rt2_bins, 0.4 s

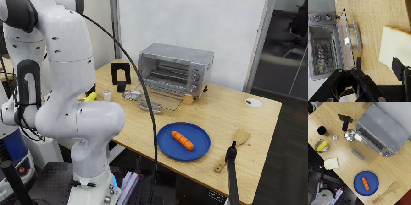R 288 99 103, 55 -75 -38, -24 29 -93, 56. Camera -505 -272 736, 82 9 -56, 11 -99 0

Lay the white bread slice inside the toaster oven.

0 110 151 109 129 123 123 96
